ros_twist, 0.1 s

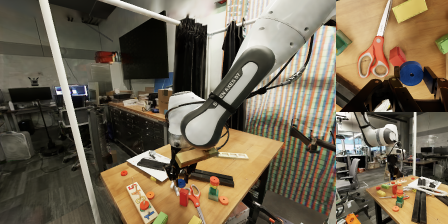R 423 152 121, 0 -1 -100, 30 95 -1, 36. Camera 114 478 511, 73 -64 -24, -66 -75 -3

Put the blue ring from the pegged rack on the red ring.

twist: {linear: {x: -0.042, y: -0.097, z: 0.026}, angular: {x: -0.01, y: -0.02, z: -0.22}}
gripper: {position: 0.000}
